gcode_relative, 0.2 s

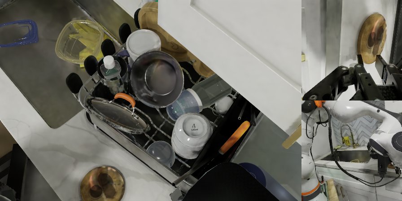R 566 -191 33, 53 48 -70, 51 47 72, 27. Camera 692 -313 780, 3 46 -89, 100 -7 0

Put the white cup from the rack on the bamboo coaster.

G91 G1 X0.1 Y-0.1 Z0.5 A0.3 B-0.4 C0.1 S27.8
